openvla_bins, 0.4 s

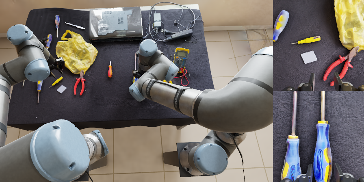R 47 -73 1023, 0 35 94, 100 -7 3, 41. L -399 -86 886, 0 34 94, 82 -53 20, 36. Camera 953, 0 -35 -94

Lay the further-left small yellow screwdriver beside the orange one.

128 122 111 129 128 128 64 128 128 128 128 128 128 105
